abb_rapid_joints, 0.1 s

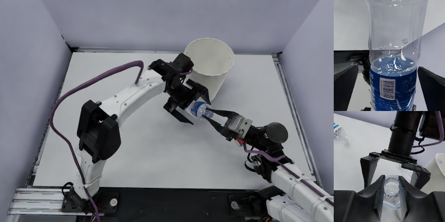R joints 18 57 19 45 -45 -24, 261 -101 240, 44 89 10, 76 -43 49, 23. L joints -40 124 115 -62 28 -86, 311 -87 159, -7 -53 -85, 69 -64 34, 93. Camera -27 29 799, 47 0 -88, 2 -100 1
T_ROB_R: MoveAbsJ [18.5,57.4,19.3,45.1,-45.0,-24.1], vmax, fine, tool0;
T_ROB_R: g_MoveTo 22.7;
T_ROB_L: MoveAbsJ [-39.5,124.4,115.0,-61.8,27.5,-86.4], vmax, fine, tool0;
T_ROB_L: g_MoveTo 92.8;

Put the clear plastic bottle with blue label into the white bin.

T_ROB_R: MoveAbsJ [16.9,56.7,26.1,35.1,-46.4,-22.1], vmax, fine, tool0;
T_ROB_R: g_MoveTo 0.0;
T_ROB_L: MoveAbsJ [-37.2,120.6,119.7,-70.6,28.2,-83.3], vmax, fine, tool0;
T_ROB_L: g_MoveTo 93.0;
